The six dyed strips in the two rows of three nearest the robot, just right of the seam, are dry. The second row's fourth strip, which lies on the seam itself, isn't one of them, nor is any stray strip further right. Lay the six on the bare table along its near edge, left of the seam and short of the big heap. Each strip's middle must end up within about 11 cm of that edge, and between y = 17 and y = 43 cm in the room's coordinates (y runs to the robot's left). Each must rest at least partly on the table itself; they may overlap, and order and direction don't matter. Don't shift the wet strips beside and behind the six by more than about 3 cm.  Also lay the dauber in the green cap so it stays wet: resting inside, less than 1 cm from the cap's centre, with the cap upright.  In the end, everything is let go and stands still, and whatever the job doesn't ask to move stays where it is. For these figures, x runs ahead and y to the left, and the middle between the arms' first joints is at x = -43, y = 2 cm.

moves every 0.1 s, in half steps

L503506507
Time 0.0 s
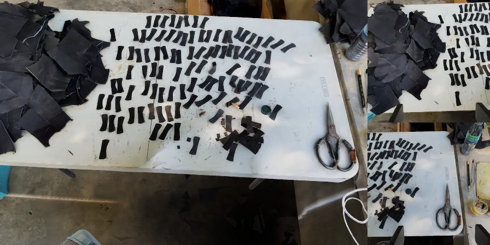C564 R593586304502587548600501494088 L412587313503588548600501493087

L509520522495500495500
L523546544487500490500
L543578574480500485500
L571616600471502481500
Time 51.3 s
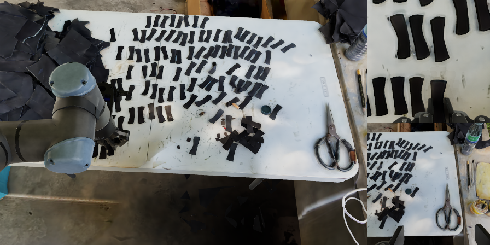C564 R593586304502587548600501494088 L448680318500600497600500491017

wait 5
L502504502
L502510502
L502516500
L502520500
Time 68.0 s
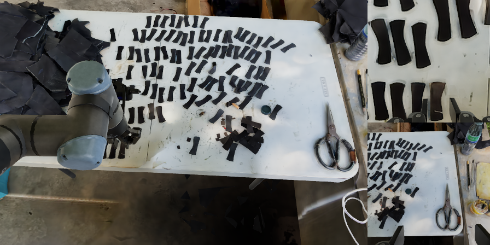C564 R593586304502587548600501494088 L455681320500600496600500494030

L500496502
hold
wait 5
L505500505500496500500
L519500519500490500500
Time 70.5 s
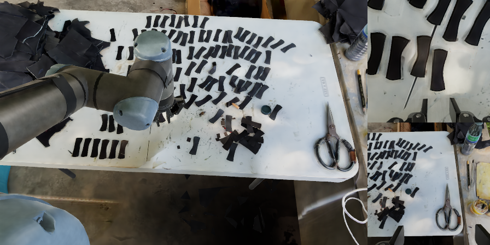C564 R593586304502587548600501494088 L484681339500600496595501532030

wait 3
L497502504
L495504507
L494508511
L494508513
L494506513
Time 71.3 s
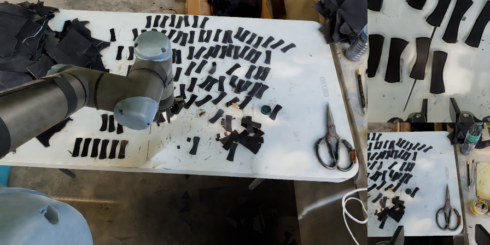C564 R593586304502587548600501494088 L484682340500600496595501532030

L494506511
L494506511
L494508511
L494508509500502500500
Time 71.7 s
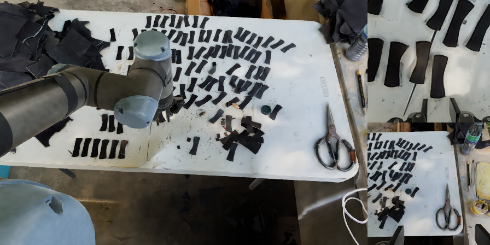C564 R593586304502587548600501494088 L483683341500600496595501532030

L496508510
L496506510
L497504508
L497504508
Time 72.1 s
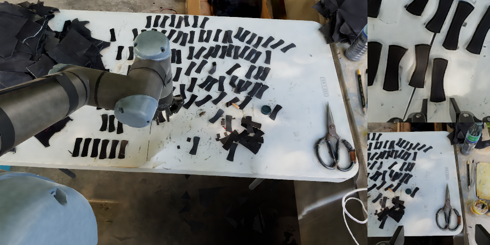C564 R593586304502587548600501494088 L483684342500600496595501531030

L497504506
L497506506
L497506506
L497506506
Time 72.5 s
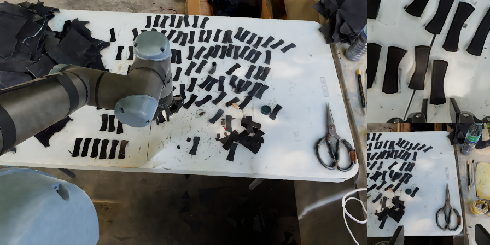C564 R593586304502587548600501494088 L483685342500600496595501531030

L497506506
L497506504
L497506504
L497506504
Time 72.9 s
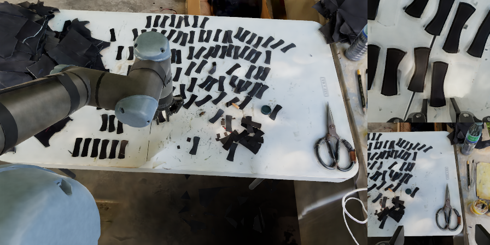C564 R593586304502587548600501494088 L483686342500600496595501531030

L498504502
L498504502
hold
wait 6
L500500500500500500470
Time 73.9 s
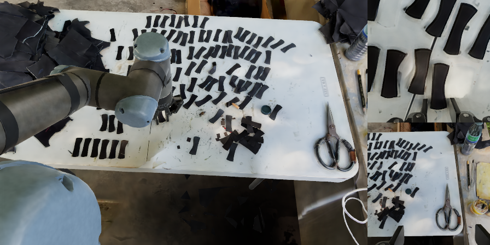C564 R593586304502587548600501494088 L483686343500600496595501531030

L500500500500500500470
L500500500500500500470
hold
L500500500500500500483
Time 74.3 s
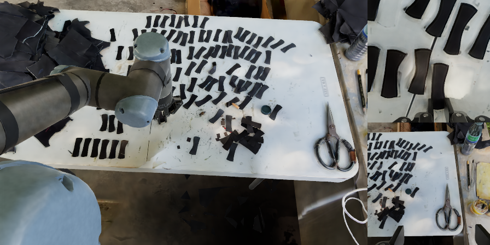C564 R593586304502587548600501494088 L483686343500600496595501531017

L500500500500500500483
L500500500500500500483
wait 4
L500488500
L500476500
L500468500
L500458502
L500452502
